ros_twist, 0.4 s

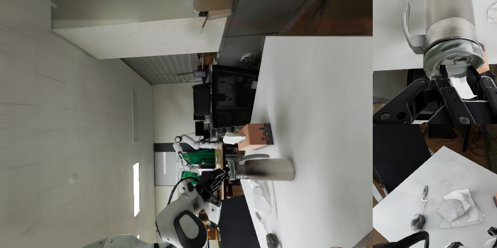R 524 -47 268, 66 -3 -75, 5 100 1, 28. Camera 95 -612 385, 82 57 8, 5 7 -100

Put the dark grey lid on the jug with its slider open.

twist: {linear: {x: -0.001, y: -0.001, z: -0.005}, angular: {x: 0.01, y: -0.01, z: 0.00}}
gripper: {position: 0.000}
